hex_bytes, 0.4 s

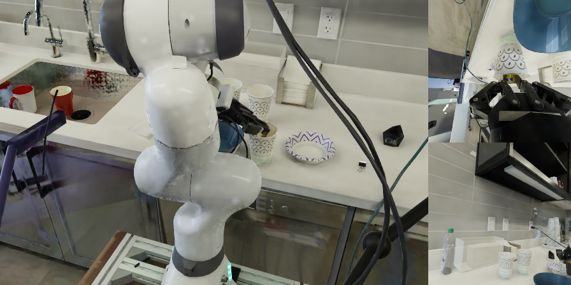R 137 671 1004, 81 57 16, -20 0 98, 30. Camera 790, 0 58 81, 100 1 0

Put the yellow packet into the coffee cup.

7158167A2817825811893
